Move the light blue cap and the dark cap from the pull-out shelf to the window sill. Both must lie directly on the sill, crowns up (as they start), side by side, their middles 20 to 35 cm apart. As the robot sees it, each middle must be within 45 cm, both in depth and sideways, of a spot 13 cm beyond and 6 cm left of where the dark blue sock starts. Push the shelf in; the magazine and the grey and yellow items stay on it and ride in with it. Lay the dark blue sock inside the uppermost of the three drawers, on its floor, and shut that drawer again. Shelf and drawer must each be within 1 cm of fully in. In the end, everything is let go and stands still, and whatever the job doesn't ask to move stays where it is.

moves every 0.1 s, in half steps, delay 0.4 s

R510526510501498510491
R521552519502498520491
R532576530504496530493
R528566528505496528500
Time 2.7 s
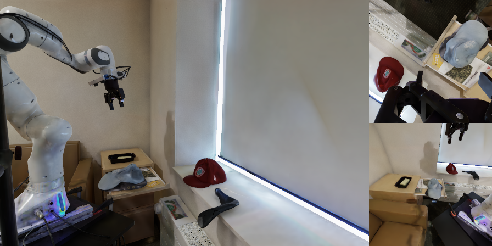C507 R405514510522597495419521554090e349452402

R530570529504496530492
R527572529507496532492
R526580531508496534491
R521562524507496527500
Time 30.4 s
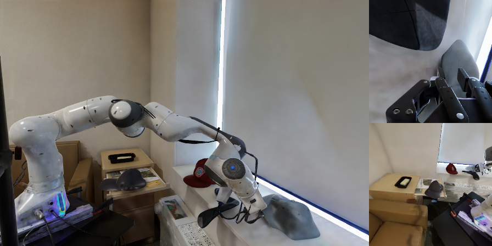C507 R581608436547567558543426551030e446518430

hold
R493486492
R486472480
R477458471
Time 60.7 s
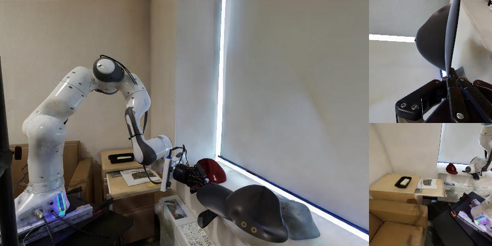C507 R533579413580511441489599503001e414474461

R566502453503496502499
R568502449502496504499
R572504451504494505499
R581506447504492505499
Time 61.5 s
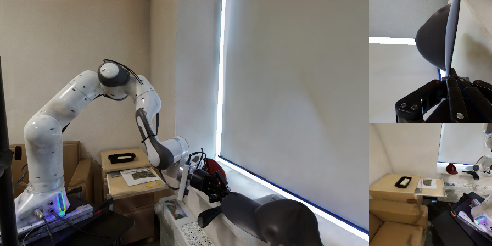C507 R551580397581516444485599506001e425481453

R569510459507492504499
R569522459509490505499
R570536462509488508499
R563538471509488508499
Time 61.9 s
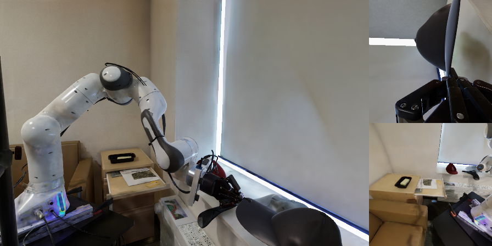C507 R560581389582519446483598508001e431486448

R547554483507492504499
R530562496503494502499
R520556509502494501499
R515552518503494499499
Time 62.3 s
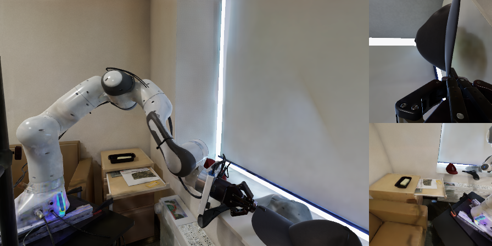C507 R567585381583523449479597511001e436492442

R513538517501494498499
R513530514
R511520509
R509516508
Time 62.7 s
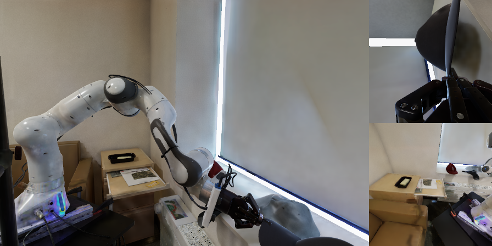C507 R569595380583526450477597512001e439498438

R508516507
R507518508
R504522509
R504524509
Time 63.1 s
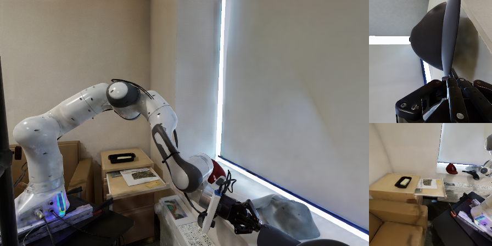C507 R570599381583525451478597512001e441501439

R504524509
R504520509
R505514507
R505510507
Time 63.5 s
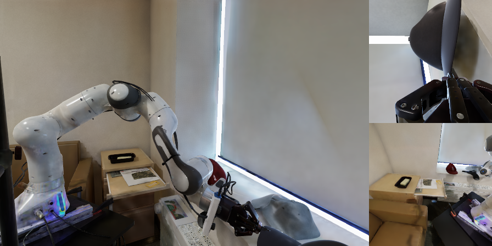C507 R570601381584525451478597511001e441503439

R503508506
R503506506
R503506506
R503506506
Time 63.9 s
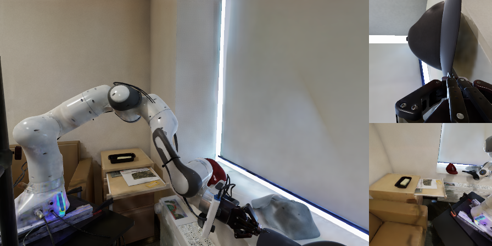C507 R570602381584524451478597511001e441504439

R503506506
R500516507510498515517
R498524508516500528517
R497520505515500527515
R502508497512500528515
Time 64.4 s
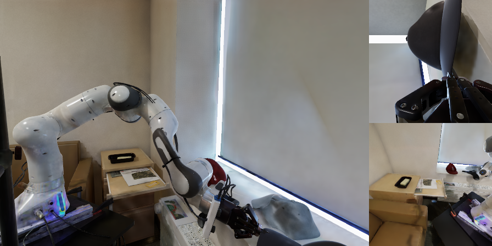C507 R570603381584525452478597512002e442504438

R502504497512500528511
R501506498514502529509
R504506500515502530500
R506510501514500531500
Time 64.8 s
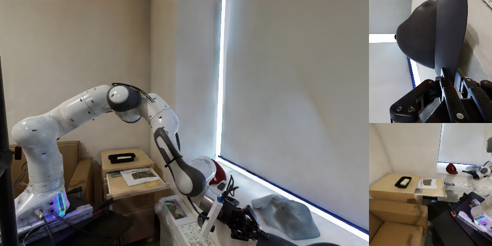C507 R569607383581538455467592519020e442504435

R506512501514498531500
R511508501507496520500
R515500506501494510500
R516494512496494502500
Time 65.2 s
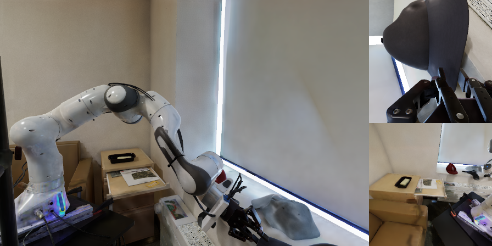C507 R567610383572555458454584529029e443506431

R515488513
R513482510
R510482506
R507484504
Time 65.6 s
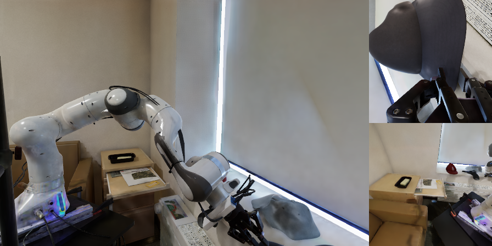C507 R567613382567563461446578533029e444510430

R505490503
R503494499
hold
R498502496
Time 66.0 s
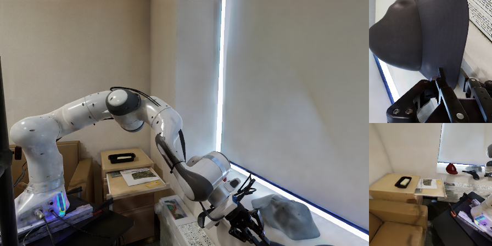C507 R569611383568562461446578531029e444511430

R498502496
hold
hold
hold
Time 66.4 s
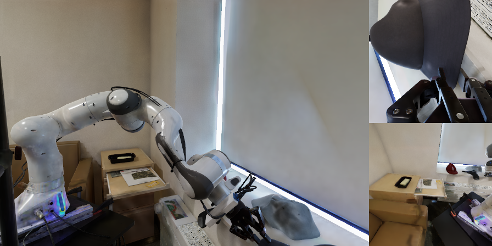C507 R569611383568562461446579530029e444510431

R487486506
R476472514
R461454524503504499500
R450436531505508496500
R421416549508520493500
R395406567512532491500
R382414573513534494494
R375430569511530497494
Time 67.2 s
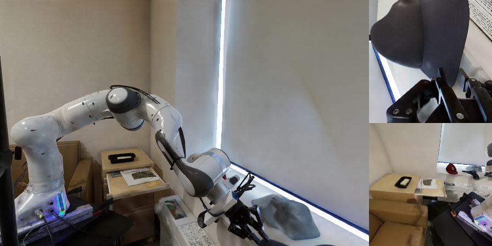C507 R567608385568563462445578530029e443506434

R372446558510528503495
R391466534507522504500
R394472529507520508500
R392472533507518511500
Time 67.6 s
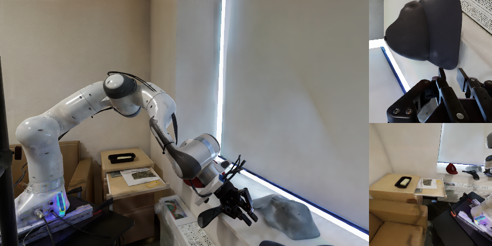C507 R558595395566562458453578542023e436493442

R388468542511516513500
R401472540509512512500
R396476549512512516493
R391478553512510519493
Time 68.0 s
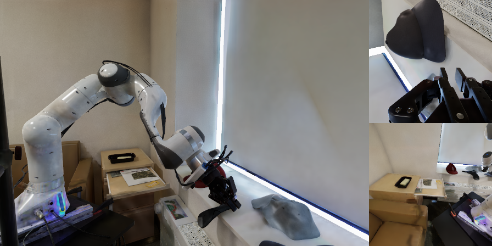C507 R547590402561566456456574551023e426480448

R386480559516510521495
R398482550512508519500
R396484549514506520500
R392486551515506522500
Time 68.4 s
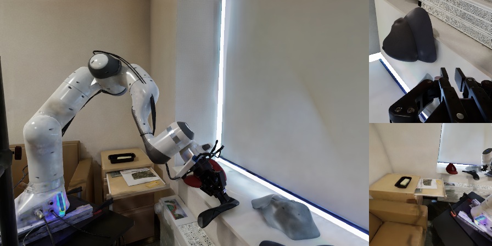C507 R539587407556570457456570556016e419472447

R387486557518506524500
R402488547515504522500
R398490550515504522494
R394492552516502525494
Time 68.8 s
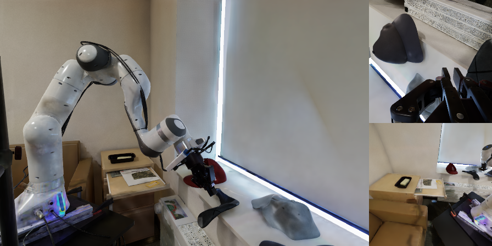C507 R528585415550577460453562563016e411464442

R387496560519502527495
R401496549516502525500
R400500551517500526500
R396502553519500527500
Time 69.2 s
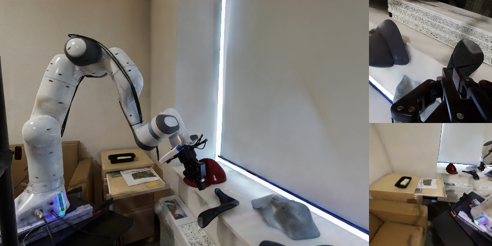C507 R519584422542584466450552569010e404458437

R389506561521500528500
R403504548517498523500
R401508552518498524494
R399512553520498525494
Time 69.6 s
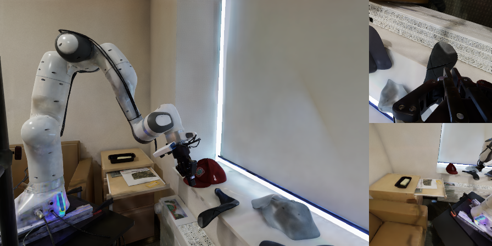C507 R509585430533591475447540575010e399455434

R392516560523498529500
R408512549518498524500
R408514551518496524500
R406518555523496525500
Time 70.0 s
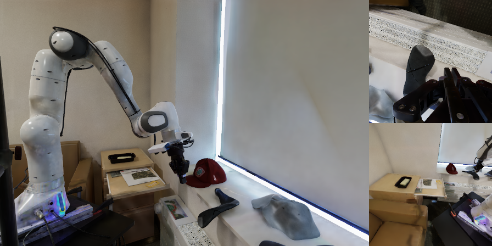C507 R500586438524596485444527579004e394453433

R397522563525496528490
R414516550519496523496
R413518552519496523496
R410522557523496525500
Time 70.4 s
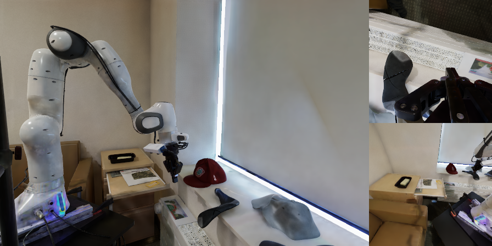C507 R491589446515599495443513581004e392452432

R403528565526496527500
R417522552520496521500
R420528551522496522500
R417536556524496523500
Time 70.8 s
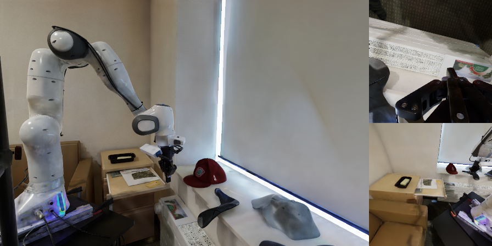C507 R482593454506600506442498582000e392452433

R413544563526496527500
R426540552522496522500
R430544554522496522500
R427546560524498523500
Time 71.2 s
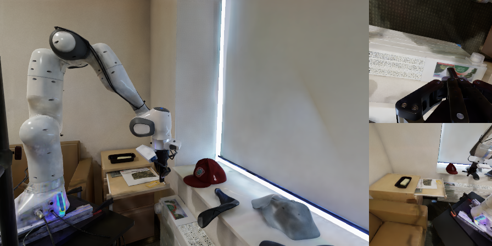C507 R474597462498598518443484581000e392452435

R423550567527498525500
R435542557523496520500
R438546559523498520500
R443548564527498522500
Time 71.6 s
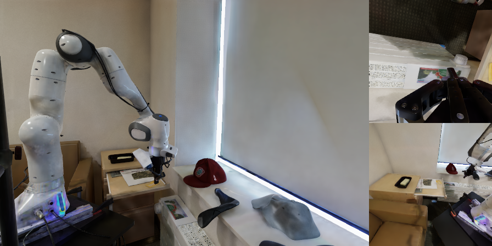C507 R466603469490595529446471579000e395454437

R439552574530498524500
R449544561526498519500
R451550562526500519500
R451552566528500520500
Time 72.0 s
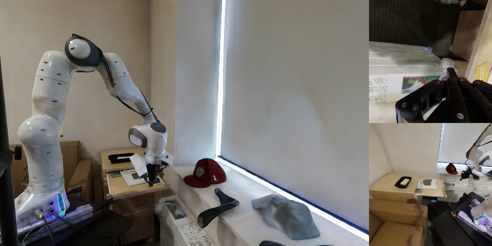C507 R458610477483591539449458576000e401457440

R446556575529502521500
R454548564526500519500
R456552565526500519500
R457554567528502520500
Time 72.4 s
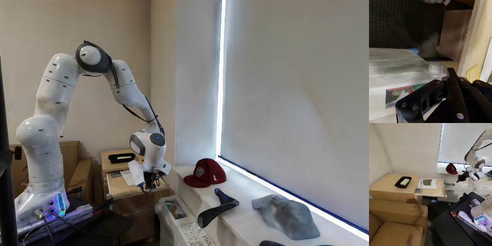C507 R452617484477584549454446571000e408462443

R454556573529504521500
R459548564527504518500
R465544558525502517500
R469536554523502516500
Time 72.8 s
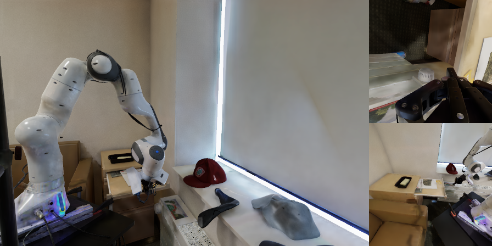C507 R447625491471577557460436566000e417469445

R473530551522504515500
R475524548520504514500
R475518543518502513500
R478512538516502512500
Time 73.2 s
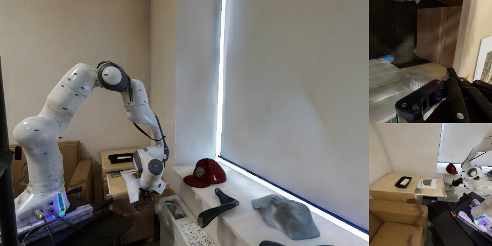C507 R442634498467569565466428560000e425477446

R480506535516502509500
R478502534514502508500
R479502532514500508500
R477500533514500508500
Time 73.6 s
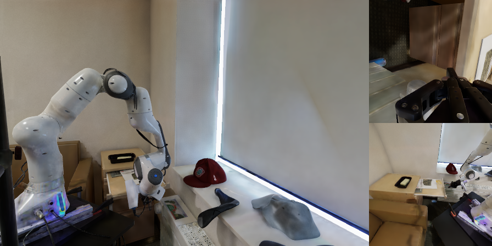C507 R441639501466564569471423557000e429483447

R479498529512500507500
R481494526510500506500
R483490522510500506500
R484486521509500505500
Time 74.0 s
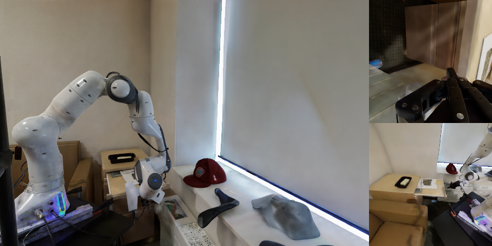C507 R440641503465561571473421555000e432487447

R485484519509500505500
R485484519509500505500
R485488514507500504500
R489492507
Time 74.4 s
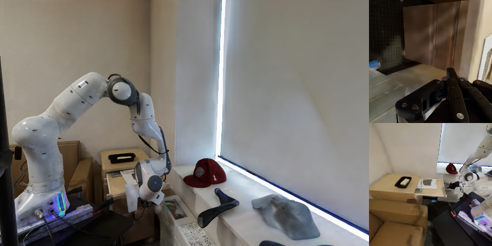C507 R439642504465560572473420554000e433488447

R492496502
R494498499
R495498497
R497498498
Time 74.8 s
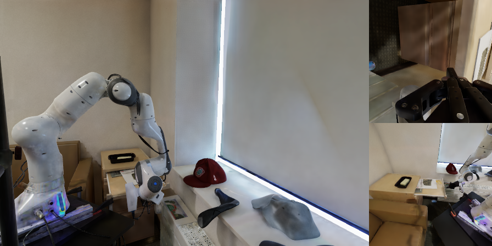C507 R438640507464557574475418551000e433489447

hold
hold
R492498509
R488500521
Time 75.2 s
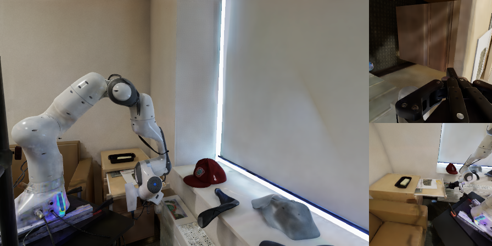C507 R438640507464557574475418551000e433489447

R480500530
R478504534
R478508534
R478512531492496498500
R472514544494496499500
